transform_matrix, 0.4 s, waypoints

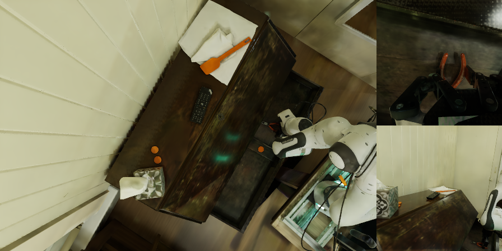R 381 -117 -96, 9 4 -99, -40 91 0, 50. Camera 701 264 1672, 3 -3 -100, -75 -67 0
matrix: -0.910 -0.405 0.093 0.381 -0.403 0.914 0.043 -0.117 -0.102 0.001 -0.995 -0.096; gripper: 0.050

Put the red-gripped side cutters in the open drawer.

matrix: -0.910 -0.403 0.092 0.380 -0.401 0.915 0.041 -0.116 -0.101 0.000 -0.995 -0.093; gripper: 0.075
